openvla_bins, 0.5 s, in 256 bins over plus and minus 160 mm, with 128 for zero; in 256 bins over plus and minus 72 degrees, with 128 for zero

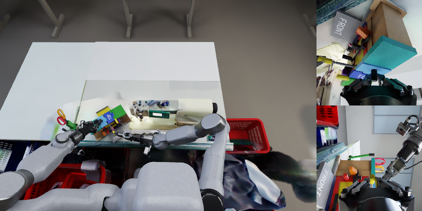R -271 179 1067, -98 -14 14, -6 -42 -91, 12. L -366 97 1078, 34 -34 88, -90 -40 19, 15. Camera 1171, -2 -44 -90

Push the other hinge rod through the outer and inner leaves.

125 123 130 128 128 128 0 129 128 128 128 128 128 0
